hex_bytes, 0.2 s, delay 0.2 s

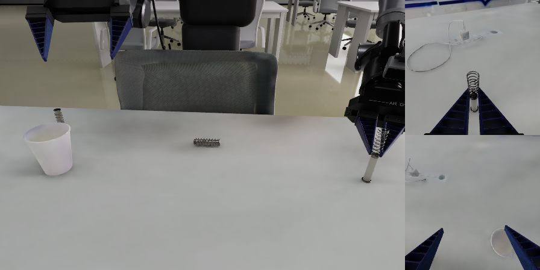R -201 107 462, 9 61 -79, -99 0 -11, 103. L 303 266 417, -44 32 -84, -89 0 46, 15. Camera 334, 0 49 87, 100 0 0

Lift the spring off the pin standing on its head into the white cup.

8008008008008008000007F2803803800800800FFF
